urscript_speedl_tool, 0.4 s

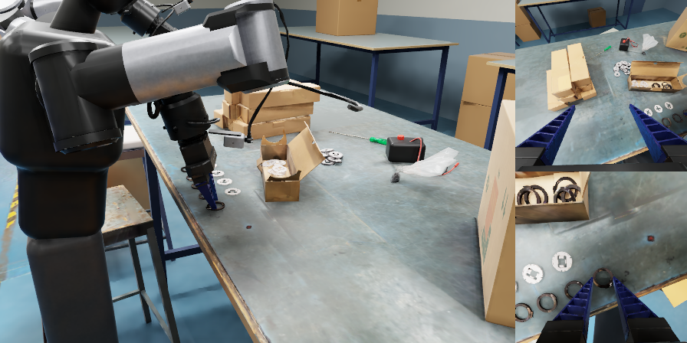R -96 424 875, 34 94 0, 2 0 -100, 39. L -167 180 1284, 80 59 11, 13 1 -99, 103. Camera 439, 0 38 93, 100 1 0

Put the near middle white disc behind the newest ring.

speedl(in_tool([0.006, -0.001, -0.013, 0.01, 0.00, -0.02]), a=5) # right
rq_move(127) # right
speedl(in_tool([0.000, 0.000, 0.000, 0.00, 0.00, 0.00]), a=5) # left
rq_move(0) # left
